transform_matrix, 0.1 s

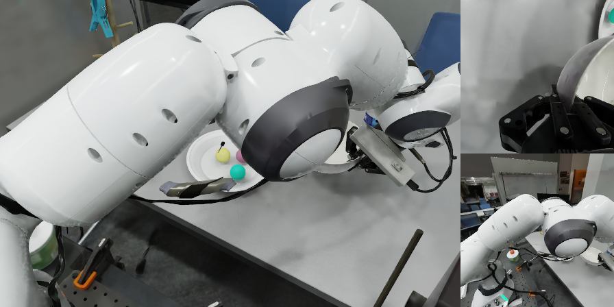R 668 -238 37, 9 45 -89, 16 88 45, 10. Camera -59 -326 730, 62 36 -70, 50 -87 0
matrix: -0.983 0.161 0.085 0.668 0.182 0.877 0.445 -0.238 -0.003 0.453 -0.891 0.037; gripper: 0.010

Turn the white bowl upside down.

matrix: -0.983 0.173 0.060 0.663 0.183 0.926 0.331 -0.244 0.001 0.336 -0.942 0.059; gripper: 0.000
